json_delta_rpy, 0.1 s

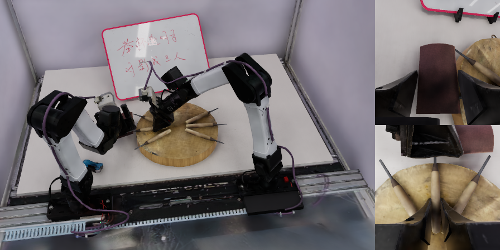R 281 49 64, -1 76 -65, 100 -1 -2, 15. L 317 163 64, 93 -14 -33, -3 -94 33, 66. Camera -739 62 1041, 72 -10 -69, -13 -99 0

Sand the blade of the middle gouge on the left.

{"right": {"grip": 0.00}, "left": {"position": {"x": -8.5, "y": 3.4, "z": -11.5}, "rotation": {"roll": 0.7, "pitch": 2.7, "yaw": 0.5}, "grip": 0.54}}
